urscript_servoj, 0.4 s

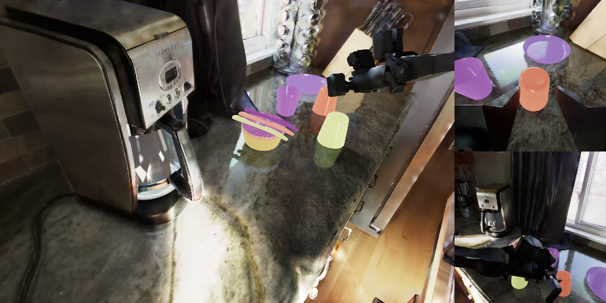R joints -32 96 68 -4 0 0, 420 -260 106, 72 -45 -53, -53 -85 0, 48. Camera 189 547 420, 52 -60 -61, -75 -67 2
servoj([-0.5540, 1.6746, 1.1820, -0.0717, 0.0025, 0.0044])
rq_move(114)

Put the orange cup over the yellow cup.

servoj([-0.5556, 1.6894, 1.1422, -0.0185, 0.0006, 0.0038])
rq_move(0)
